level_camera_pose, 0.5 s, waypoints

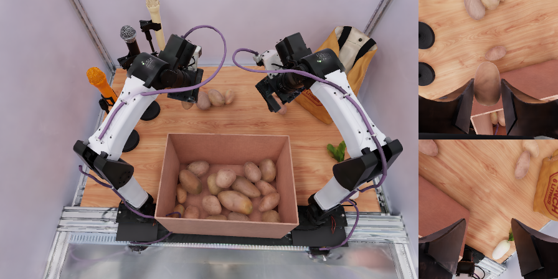R 190 667 500, -21 88 42, 78 -11 62, 74. L -98 641 502, 21 83 52, 95 -4 -32, 40. Camera 947, -5 88 48, 100 5 0
R547667375479588542578489562074 L476660376521583552595496468040

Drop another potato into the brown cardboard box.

R558688402488591540583487554074 L486665330536590526560499420000
